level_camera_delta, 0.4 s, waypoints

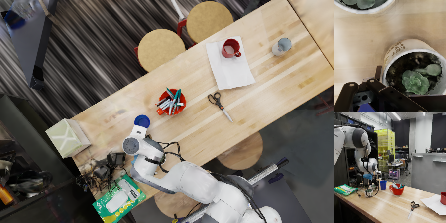R -147 1414 -46, 0 100 0, -89 0 -46, 88. Camera 1439, 0 100 9, 100 0 0

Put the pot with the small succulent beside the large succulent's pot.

R500500500500499500457
